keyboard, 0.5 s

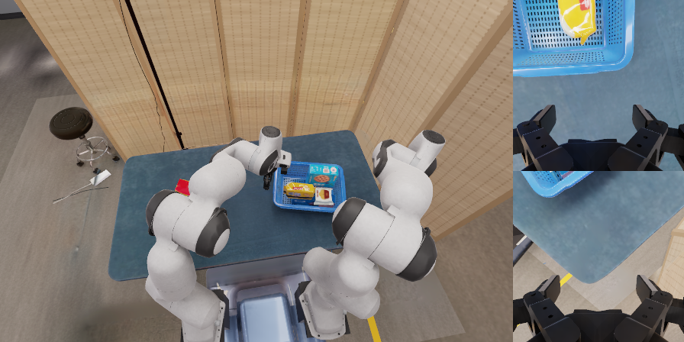R 547 987 553, 0 100 0, 60 0 80, 85. L 28 1045 634, -2 100 -1, -15 -1 -99, 85. Camera 1261, -2 84 55, 100 2 0

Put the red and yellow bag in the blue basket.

R> x1 L> a59 r3 e2
